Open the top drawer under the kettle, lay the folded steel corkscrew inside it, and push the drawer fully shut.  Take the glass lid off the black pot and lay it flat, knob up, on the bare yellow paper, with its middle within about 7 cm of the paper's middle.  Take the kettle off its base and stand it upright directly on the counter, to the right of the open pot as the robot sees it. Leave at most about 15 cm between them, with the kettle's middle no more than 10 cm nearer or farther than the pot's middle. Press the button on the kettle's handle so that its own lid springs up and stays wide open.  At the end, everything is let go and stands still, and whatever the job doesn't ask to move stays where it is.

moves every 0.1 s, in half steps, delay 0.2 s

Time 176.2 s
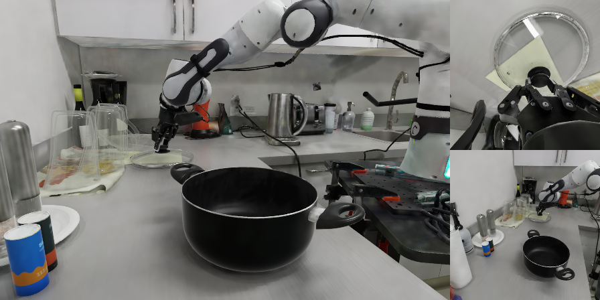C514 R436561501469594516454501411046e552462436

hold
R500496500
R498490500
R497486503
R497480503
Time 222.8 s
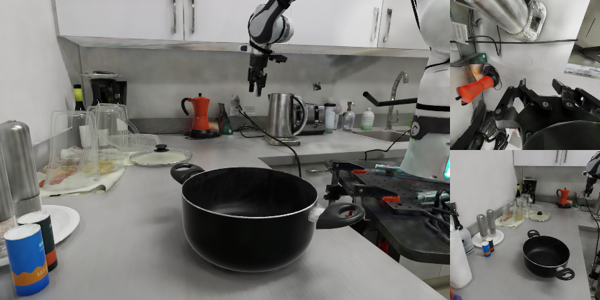C514 R532510547494597524532525409071e598402442

R567482542500474475500
R569486547502472475500
R562490547500474475500
R562498547500474475500
R562502547500474473500
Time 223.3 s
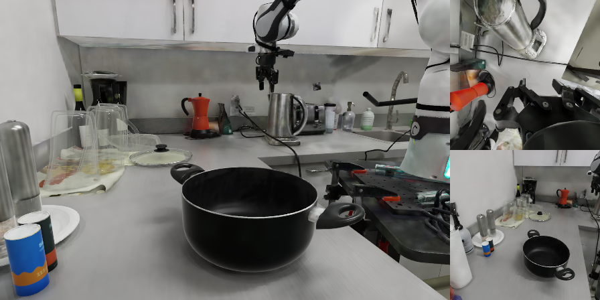C514 R547507554507597525548518414071e599403443

R562504547500474473500
R564512544498476476494
R567518540496478476494
R570522537496478476500
R548518528496482482500
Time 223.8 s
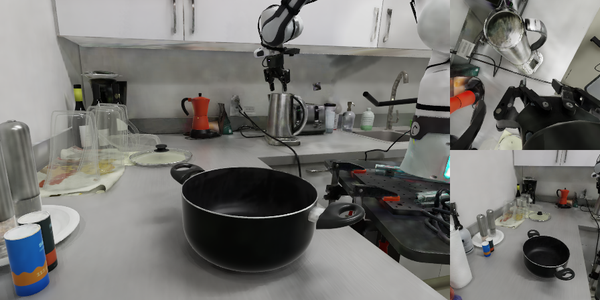C514 R563508562521594526561508421067e600404446

R547522524496484484493
R550524521496484482493
R563530522495482481495
R545524518494486485500
R547534518495486487495
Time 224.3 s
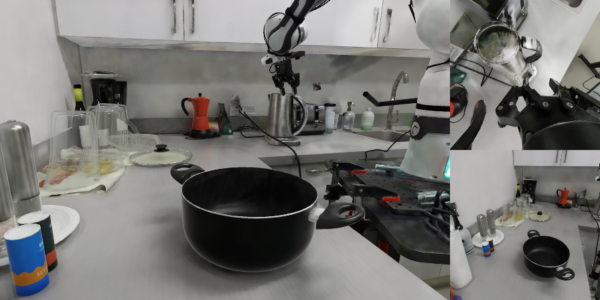C514 R577512567532591527568497427057e600407449

R545536518495486487494
R543540519495484487495
R537538518497486488500
R514540517499488494500
R495540515500490498500
